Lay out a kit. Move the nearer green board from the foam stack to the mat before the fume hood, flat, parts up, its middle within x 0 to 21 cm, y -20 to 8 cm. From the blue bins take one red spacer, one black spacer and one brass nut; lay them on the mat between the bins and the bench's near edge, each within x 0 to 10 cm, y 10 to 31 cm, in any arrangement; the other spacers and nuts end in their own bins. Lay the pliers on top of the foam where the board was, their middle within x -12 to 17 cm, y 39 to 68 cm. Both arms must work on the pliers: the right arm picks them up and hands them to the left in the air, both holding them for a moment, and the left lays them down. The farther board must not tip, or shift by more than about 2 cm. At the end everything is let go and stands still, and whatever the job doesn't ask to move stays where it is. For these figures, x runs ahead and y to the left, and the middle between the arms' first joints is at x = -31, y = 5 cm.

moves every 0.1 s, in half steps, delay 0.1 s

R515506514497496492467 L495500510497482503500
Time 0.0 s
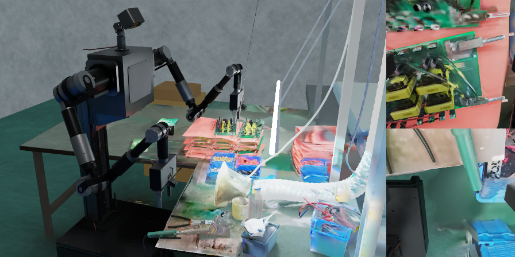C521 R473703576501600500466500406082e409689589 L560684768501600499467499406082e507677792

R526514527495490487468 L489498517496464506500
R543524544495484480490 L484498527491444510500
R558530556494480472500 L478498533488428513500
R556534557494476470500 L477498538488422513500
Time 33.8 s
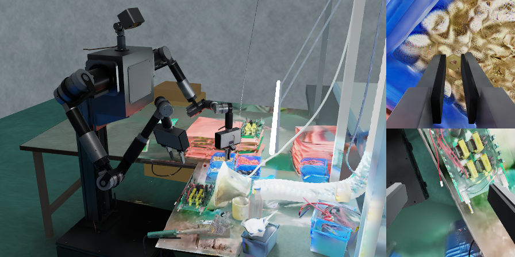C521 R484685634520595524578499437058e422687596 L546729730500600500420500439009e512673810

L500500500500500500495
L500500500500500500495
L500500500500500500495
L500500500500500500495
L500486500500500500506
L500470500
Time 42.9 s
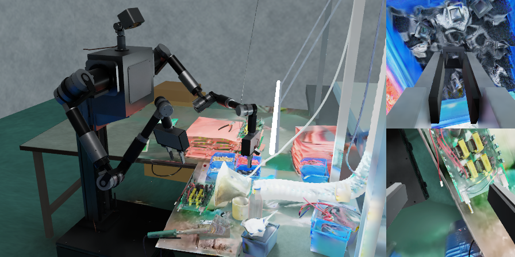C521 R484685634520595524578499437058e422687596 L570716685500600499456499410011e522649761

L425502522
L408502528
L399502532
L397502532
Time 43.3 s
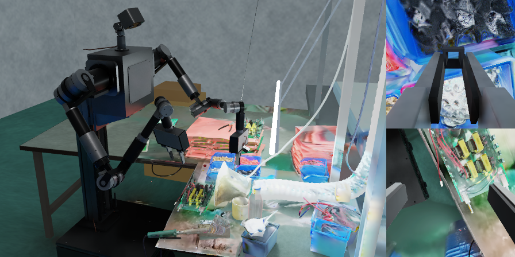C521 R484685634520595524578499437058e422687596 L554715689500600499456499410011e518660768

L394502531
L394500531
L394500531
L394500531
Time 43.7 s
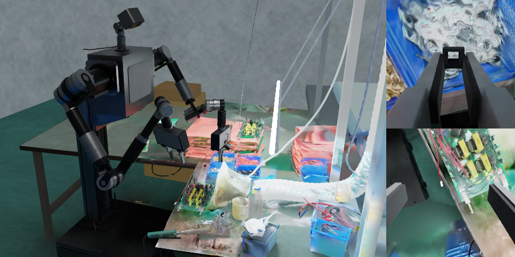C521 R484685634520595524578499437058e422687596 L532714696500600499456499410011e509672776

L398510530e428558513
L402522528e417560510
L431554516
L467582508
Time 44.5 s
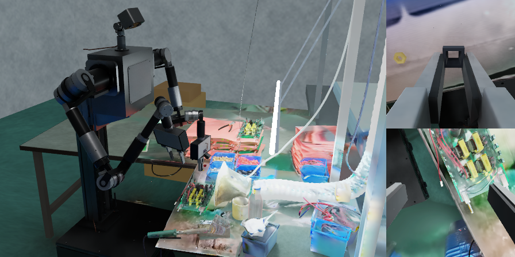C521 R484685634520595524578499437058e422687596 L509732703500600500455500410011e488688784

L500522500
L500516500e472510493
L500510500500500500514e473510490
L496504499500500500510
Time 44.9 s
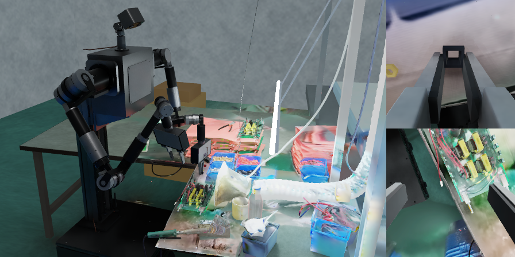C521 R484685634520595524578499437058e422687596 L509736703500600500456500410016e485689784

hold
hold
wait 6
L500476500
L500452500
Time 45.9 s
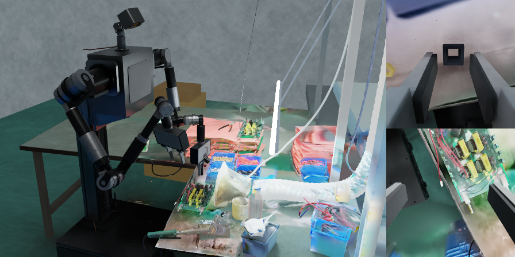C521 R484685634520595524578499437058e422687596 L509736704500600500456500410022e484689783

L499426496498500501523
L501406497500500500523
L502400495500500500506e509484452
L502402495e508482451
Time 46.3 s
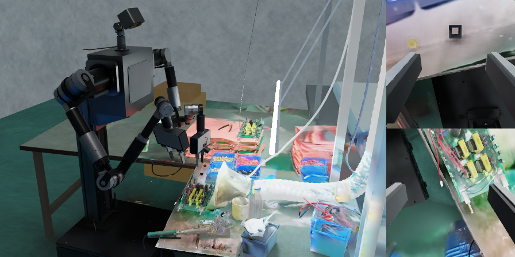C521 R484685634520595524578499437058e422687596 L508720704499600501455501411045e486687778

L500426494
L501448496
L501474497
L501492497
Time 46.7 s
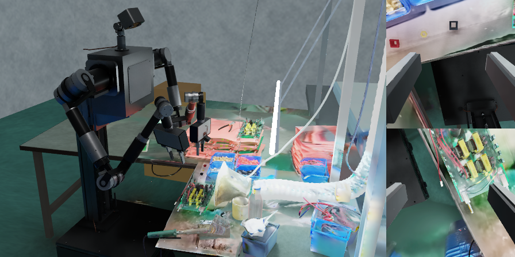C521 R484685634520595524578499437058e422687596 L509706704499600501455500411045e488685771

hold
hold
hold
hold
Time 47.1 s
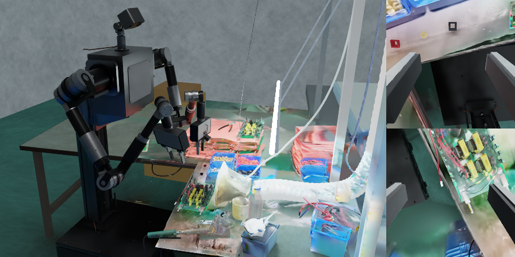C521 R484685634520595524578499437058e422687596 L509706703499600500455500411045e488684770

hold
hold
hold
hold
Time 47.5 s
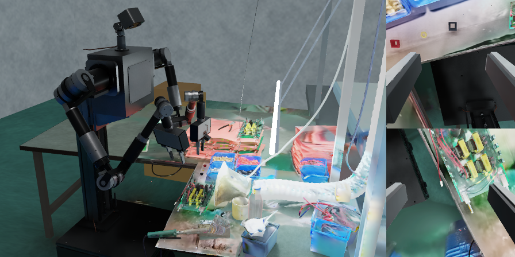C521 R484685634520595524578499437058e422687596 L509706703499600500455500411045e488684770

hold
hold
hold
hold
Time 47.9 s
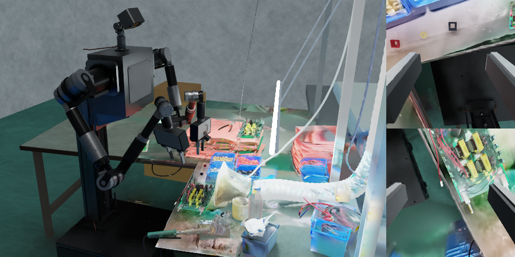C521 R484685634520595524578499437058e422687596 L509706703499600500455500411045e488684770

done
